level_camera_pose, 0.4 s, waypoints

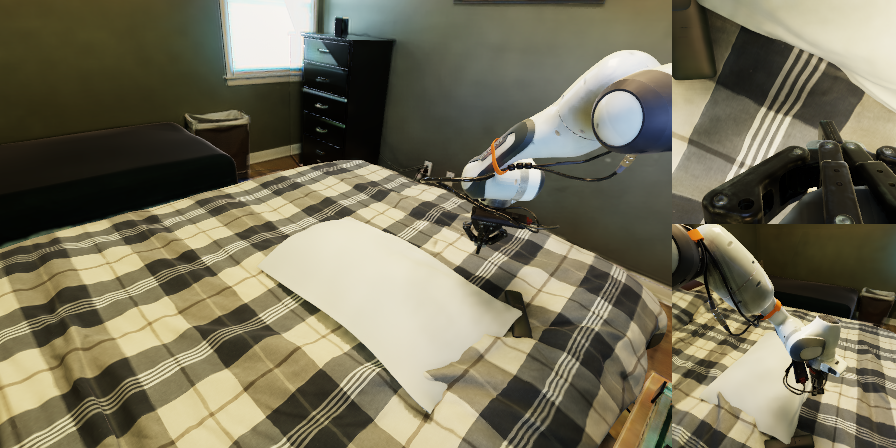R 466 586 863, 0 100 0, -95 0 32, 0. Camera 747, 3 51 86, 100 -6 0
R617646466500600500405500532000

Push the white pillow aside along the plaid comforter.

R616661465500600500405500532000
